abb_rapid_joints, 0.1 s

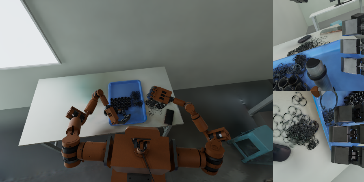R joints 146 -57 -132 -92 -65 -36 112, 511 -119 236, 13 -9 -99, -95 -30 -10, 34, tips -132 -54 130, -138 -98 127, -109 -120 126, -87 -145 113. L joints -138 -71 -52 44 -86 -121 17, 453 191 96, 78 -55 -30, -52 -83 20, 58, tips -134 56 131, -150 122 129, -127 150 128, -100 173 117. Camera -166 12 1399, 56 4 -83, 6 -100 0
T_ROB_R: MoveAbsJ [145.9,-57.3,-132.1,-91.6,-65.0,-36.1,112.3], vmax, fine, tool0;
T_ROB_R: g_MoveTo 33.8;
T_ROB_R: Set_thumb [-132.3,-54.4,130.2];
T_ROB_R: Set_index [-138.3,-98.1,127.3];
T_ROB_R: Set_middle [-108.8,-120.4,126.1];
T_ROB_R: Set_ring [-86.7,-145.4,113.4];
T_ROB_L: MoveAbsJ [-138.3,-71.2,-52.3,43.5,-86.2,-121.3,17.5], vmax, fine, tool0;
T_ROB_L: g_MoveTo 57.6;
T_ROB_L: Set_thumb [-134.1,56.3,131.3];
T_ROB_L: Set_index [-150.2,121.7,128.9];
T_ROB_L: Set_middle [-127.0,150.4,128.5];
T_ROB_L: Set_ring [-100.4,173.4,116.9];

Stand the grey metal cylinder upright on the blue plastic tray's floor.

T_ROB_R: g_MoveTo 32.8;
T_ROB_R: Set_thumb [-132.1,-54.4,130.2];
T_ROB_R: Set_index [-138.3,-98.1,127.4];
T_ROB_R: Set_middle [-109.0,-120.5,126.2];
T_ROB_R: Set_ring [-86.7,-145.5,113.4];
T_ROB_L: MoveAbsJ [-139.5,-72.5,-51.9,40.6,-84.8,-120.9,18.8], vmax, fine, tool0;
T_ROB_L: g_MoveTo 57.3;
T_ROB_L: Set_thumb [-133.8,56.2,131.5];
T_ROB_L: Set_index [-150.1,121.6,128.9];
T_ROB_L: Set_middle [-127.4,150.7,128.4];
T_ROB_L: Set_ring [-100.9,174.0,116.8];
